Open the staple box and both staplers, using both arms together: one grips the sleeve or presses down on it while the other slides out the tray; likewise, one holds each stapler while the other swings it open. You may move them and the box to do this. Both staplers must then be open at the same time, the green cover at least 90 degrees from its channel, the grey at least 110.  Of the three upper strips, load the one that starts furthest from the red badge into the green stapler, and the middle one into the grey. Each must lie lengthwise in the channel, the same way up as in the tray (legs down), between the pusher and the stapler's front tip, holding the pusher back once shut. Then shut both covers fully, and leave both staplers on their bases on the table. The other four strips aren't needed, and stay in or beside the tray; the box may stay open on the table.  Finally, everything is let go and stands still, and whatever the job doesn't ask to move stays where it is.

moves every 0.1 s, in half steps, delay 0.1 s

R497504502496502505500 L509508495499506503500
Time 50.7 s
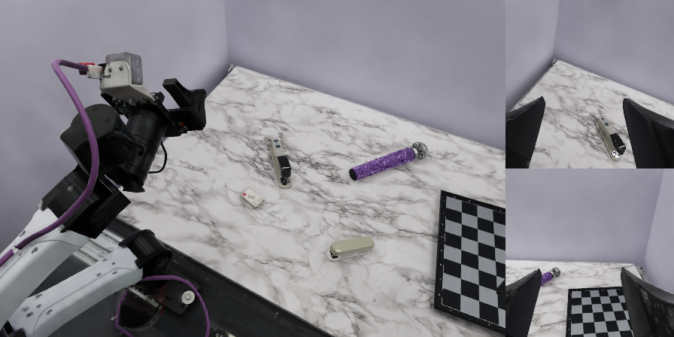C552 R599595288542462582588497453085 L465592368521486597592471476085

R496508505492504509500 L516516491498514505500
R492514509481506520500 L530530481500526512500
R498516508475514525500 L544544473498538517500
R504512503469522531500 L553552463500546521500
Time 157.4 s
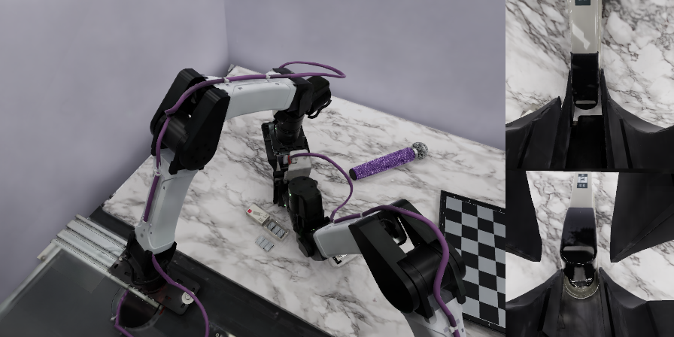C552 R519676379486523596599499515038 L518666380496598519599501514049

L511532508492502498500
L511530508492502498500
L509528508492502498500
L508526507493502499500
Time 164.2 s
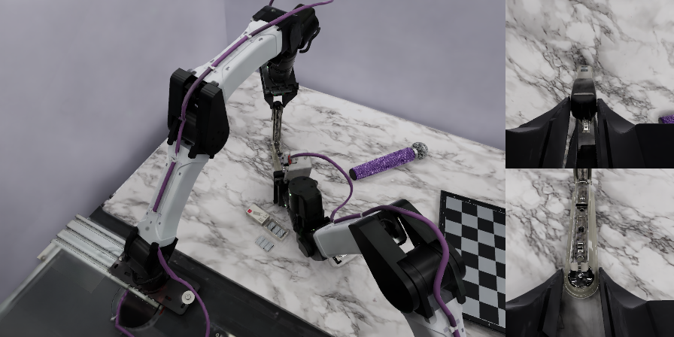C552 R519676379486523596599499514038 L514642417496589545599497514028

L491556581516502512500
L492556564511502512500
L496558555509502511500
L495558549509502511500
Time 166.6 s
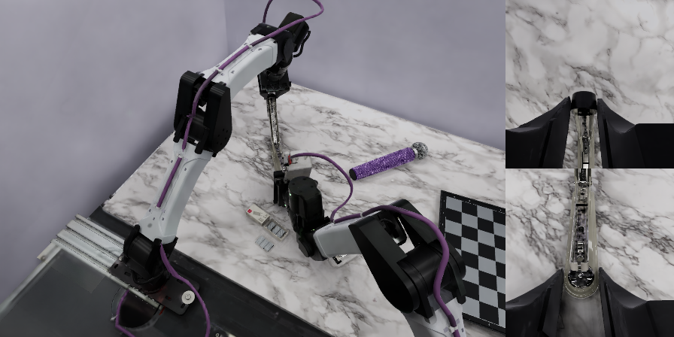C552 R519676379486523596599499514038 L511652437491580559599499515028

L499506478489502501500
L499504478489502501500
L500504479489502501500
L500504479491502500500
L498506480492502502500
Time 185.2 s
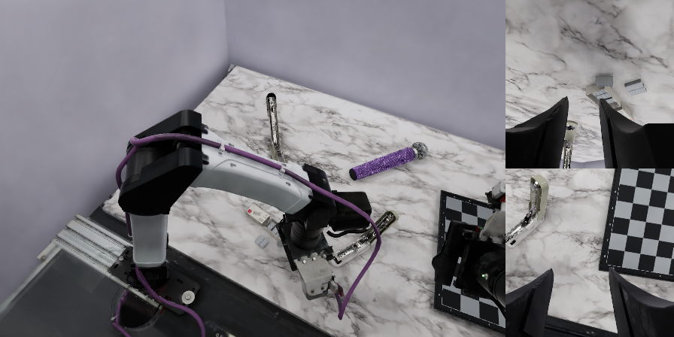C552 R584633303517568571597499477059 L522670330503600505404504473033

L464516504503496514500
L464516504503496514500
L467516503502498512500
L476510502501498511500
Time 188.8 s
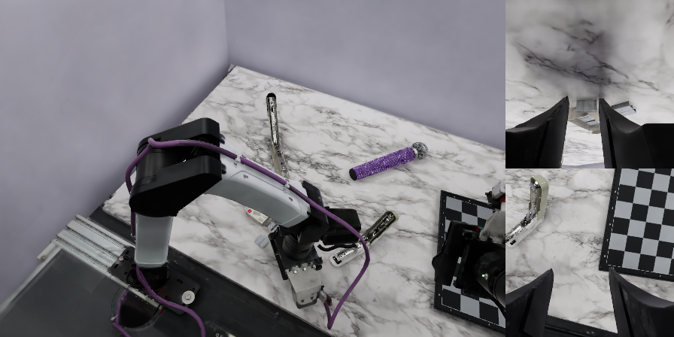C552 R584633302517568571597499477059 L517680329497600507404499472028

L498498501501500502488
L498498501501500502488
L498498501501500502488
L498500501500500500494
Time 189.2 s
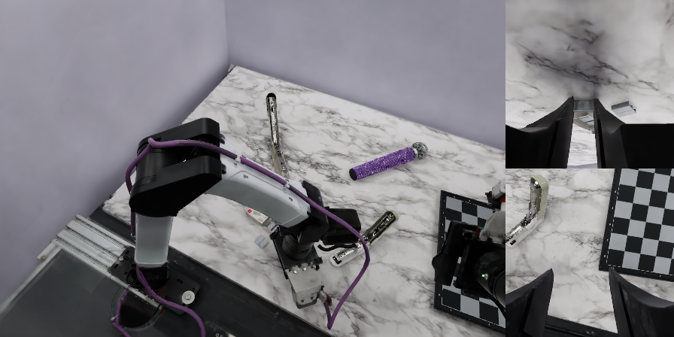C552 R584633302517568571597499477059 L517680329497600507404499472020

L498500501500500500494
L500500500498500501494
L498500501498500501504
L500500500
hold
L503488501501500497500
L507476501501500493500
L512466500502500487500
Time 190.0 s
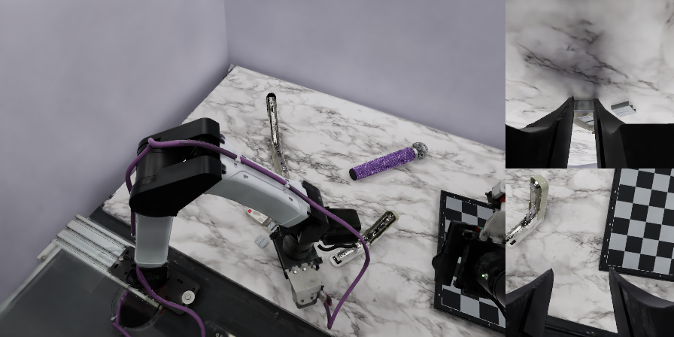C552 R584633302517568571597499477059 L516680329496600507404498472020

L517456502502500483500
L523446503502500478500
L524440502500498475500
L523448496489494476500
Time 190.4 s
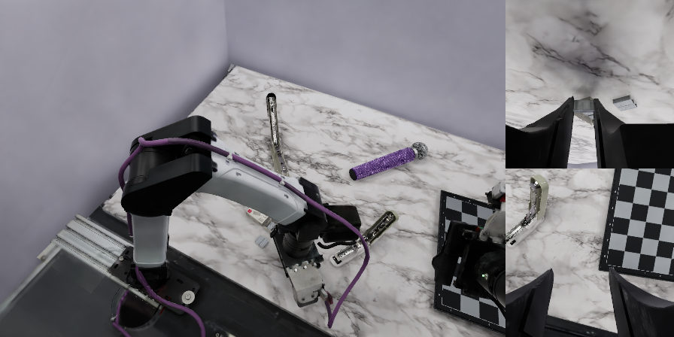C552 R584633302517568571597499477059 L518676330502600507404504472020

L521456488480492477500
L522464478465488478500
L524468473455484477500
L528466468449480474500
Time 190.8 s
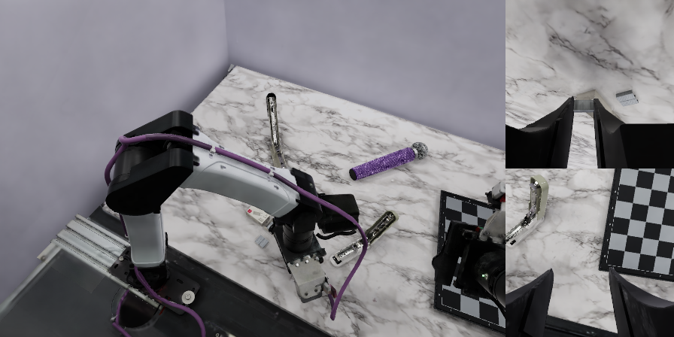C552 R584633302517568571597499477059 L519673328508600495406506466020

L536462462447480470500
L541458459445480467500
L544456457444482465500
L544458457443482463500
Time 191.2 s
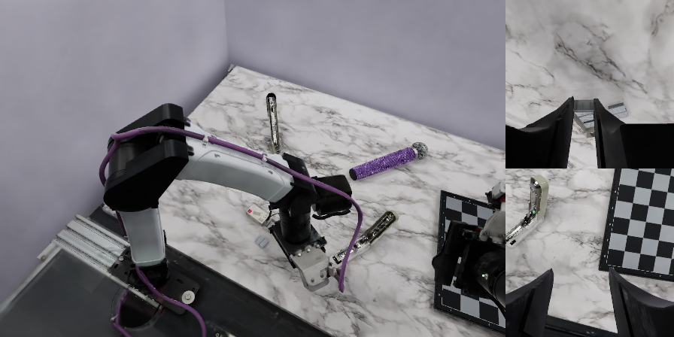C552 R584633302517568571597499477059 L520671324516595474411503455020

L544462457443482463500
L542466456442484462500
L541470454443484461500
L542470456444484458500
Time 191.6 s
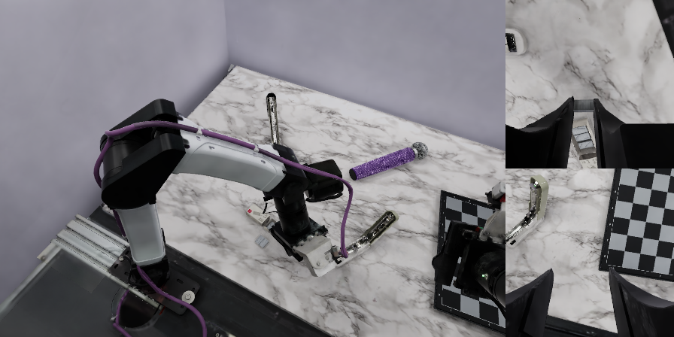C552 R584633302517568571597499477059 L522671321527586457415500447020

L544468457445484455500
L551464460446484450500
L555464462447484447500
L556462464448486444500
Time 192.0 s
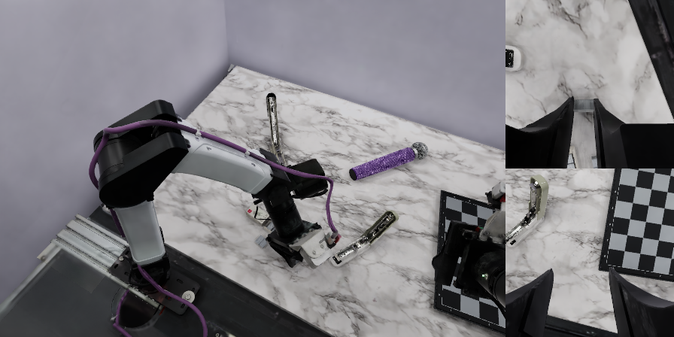C552 R584633302517568571597499477059 L523674315544568441422495437020

L557458468450486443500
L558454469451486442500
L558454472453486441500
L555456476457490444500
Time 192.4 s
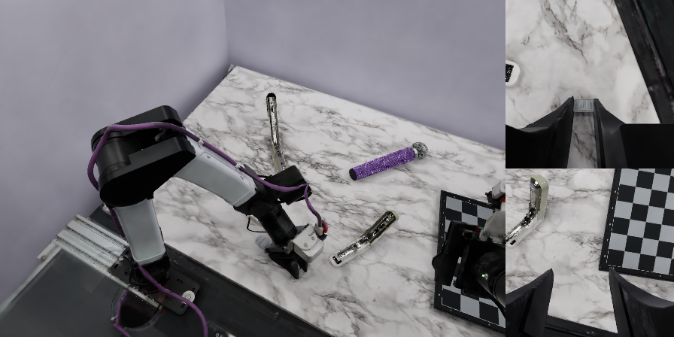C552 R584633302517568571597499477059 L526675310560547435429493430020

L551456480462492448500
L547458490472496454500
L538462495482498460500
L530468499490500466500
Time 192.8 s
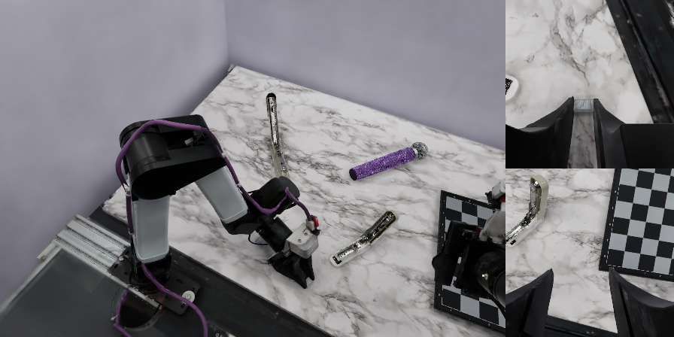C552 R584633302517568571597499477059 L531676307568529433432491427020

L522474502496502472500
L514478501499504478500
L510484501499504482500
L504490500501504486500
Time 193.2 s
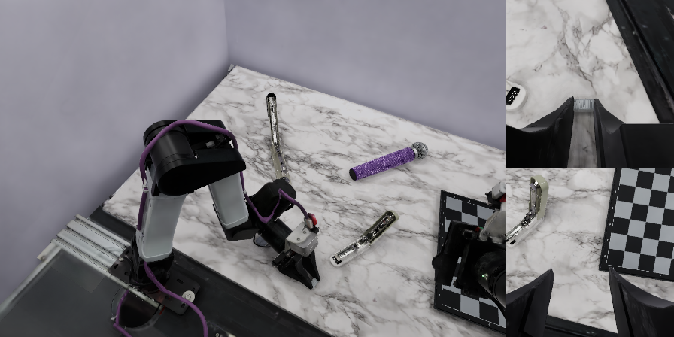C552 R584633302517568571597499477059 L532676308570525433432494427020

L503496501499504487500
L500496500501504490500
L500494500500502491500
L498494501
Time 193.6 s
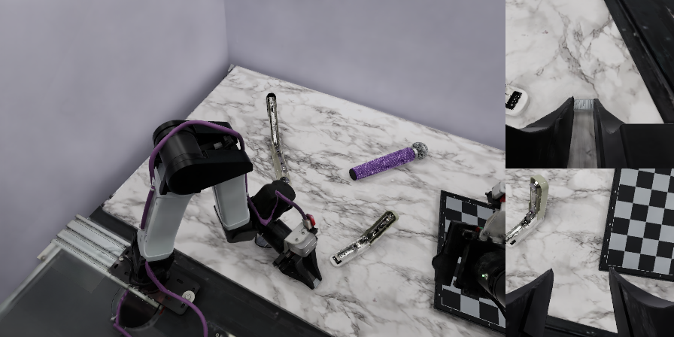C552 R584633302517568571597499477059 L533676307570522432431496428020

L498494501
L498494501
L498494501
L498494501
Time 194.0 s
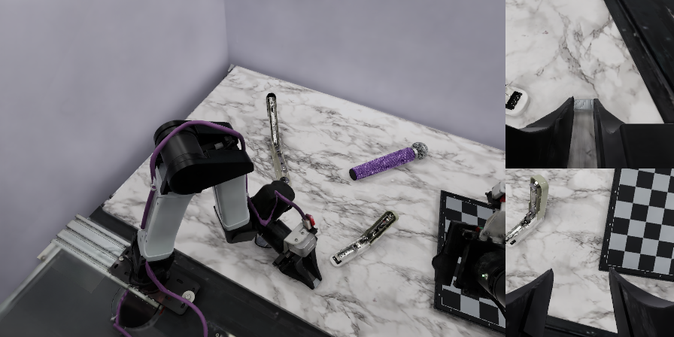C552 R584633302517568571597499477059 L533676307570522432431497427020

L498494501
L500494500
L500494500
L502496499
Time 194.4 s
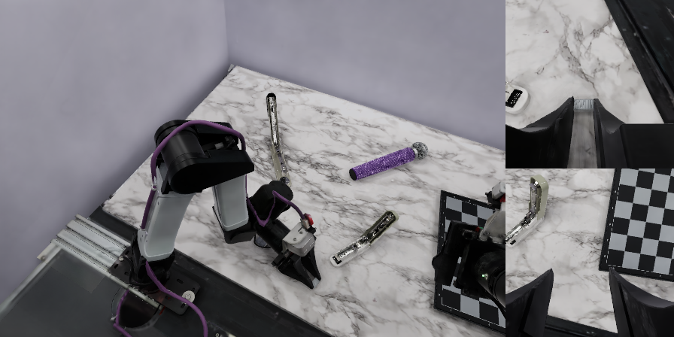C552 R584633302517568571597499477059 L532676308571521433432497427020

L502496499
L502496499
L502496499
hold
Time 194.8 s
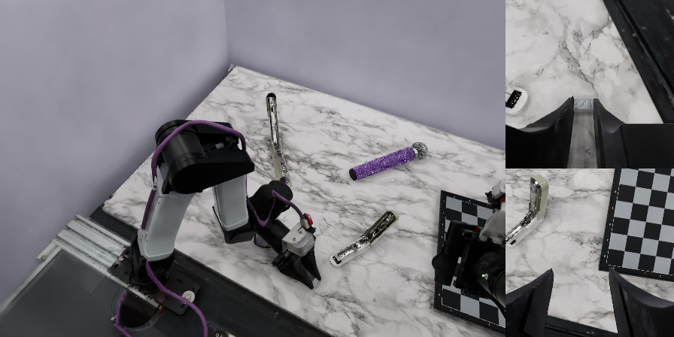C552 R584633302517568571597499477059 L532676308570521432431497428020

hold
L503498501502500499514
L503498501502500499514
L503498501502500499512
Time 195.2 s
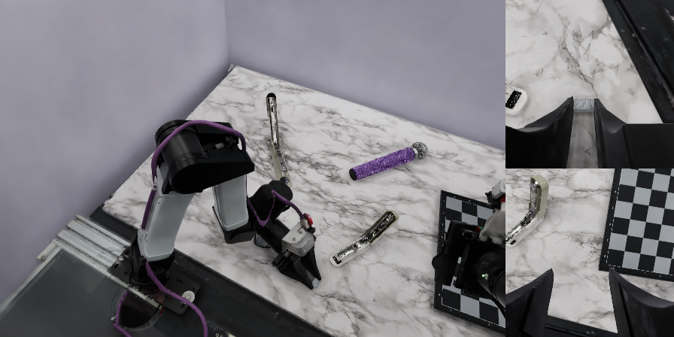C552 R584633302517568571597499477059 L532676307570521432431497428033

hold
hold
hold
hold
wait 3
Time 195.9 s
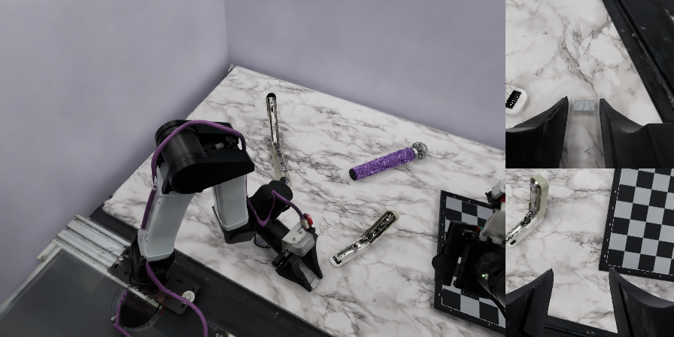C552 R584633302517568571597499477059 L532676307570521432431496428034

L503498501
L504496503
L504496503
L504496503
